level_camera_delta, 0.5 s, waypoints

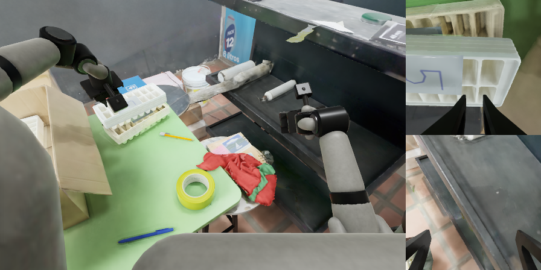R 318 460 512, 14 65 75, 98 -21 0, 89. L -317 402 538, -21 95 23, -74 0 -67, 18. Base. Camera 561, -1 72 69, 100 1 0

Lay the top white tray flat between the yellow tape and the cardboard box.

R500500500500500500500 L498537491499503500501 B500500500
